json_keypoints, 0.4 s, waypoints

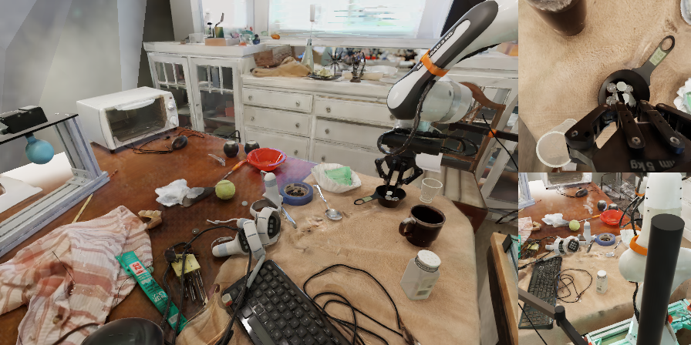R 388 -232 46, 0 26 -97, 100 1 0, 17. Camera 380 533 506, 46 -72 -52, -85 -53 -1
{"arm": {"points": [388.0, -263.2, 161.7, 369.8, -232.0, 45.8, 406.7, -231.7, 45.9]}}

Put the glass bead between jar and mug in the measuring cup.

{"arm": {"points": [384.8, -260.3, 161.9, 374.3, -228.4, 46.3, 394.7, -228.2, 46.3]}}
